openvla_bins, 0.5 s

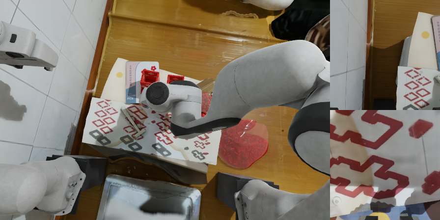R 0 -13 813, 8 12 99, -93 -34 12, 18. L -391 -130 543, 1 23 97, 100 8 -3, 78. Camera 806, 0 -25 -97

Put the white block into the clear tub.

128 128 128 128 127 128 58 128 128 128 128 128 128 255
